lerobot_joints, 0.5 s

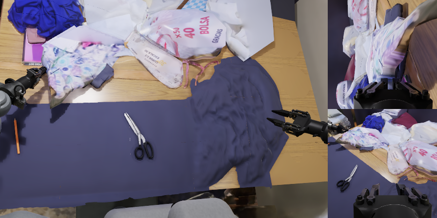R joints -40 -53 4 78 91 -22 -88, 374 -437 448, 50 51 -70, 72 -70 0, 40. L joints 134 23 -83 -73 3 -30 3, 683 381 105, 73 -52 -44, -36 26 -90, 12. Camera 144 204 1222, 30 -27 -92, -7 -96 26
{"right_j1.pos": -40.1, "right_j2.pos": -53.3, "right_j3.pos": 4.2, "right_j4.pos": 77.7, "right_j5.pos": 91.2, "right_j6.pos": -22.2, "right_j7.pos": -87.6, "right_grip.pos": 45, "left_j1.pos": 133.7, "left_j2.pos": 23.1, "left_j3.pos": -83.5, "left_j4.pos": -73.1, "left_j5.pos": 2.7, "left_j6.pos": -30.0, "left_j7.pos": 3.1, "left_grip.pos": 13}

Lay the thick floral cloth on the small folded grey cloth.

{"right_j1.pos": -40.1, "right_j2.pos": -53.3, "right_j3.pos": 4.2, "right_j4.pos": 77.7, "right_j5.pos": 91.2, "right_j6.pos": -22.2, "right_j7.pos": -87.6, "right_grip.pos": 45, "left_j1.pos": 136.9, "left_j2.pos": 23.1, "left_j3.pos": -82.2, "left_j4.pos": -71.8, "left_j5.pos": 4.3, "left_j6.pos": -30.6, "left_j7.pos": 0.1, "left_grip.pos": 0}
